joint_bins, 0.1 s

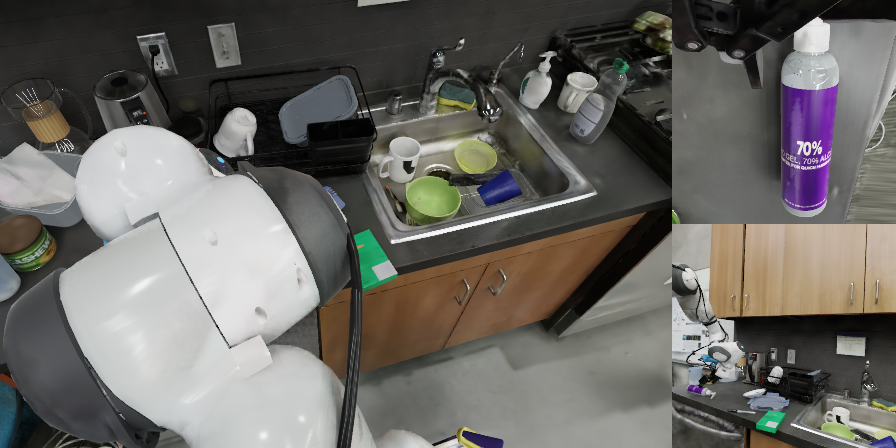R joints 23 17 -10 -124 66 127 53, 529 260 196, -2 70 -71, -100 -2 1, 89. Camera 0 19 927, 57 -21 -79, -34 -94 1

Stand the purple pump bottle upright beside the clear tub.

129 133 130 130 132 131 126 255
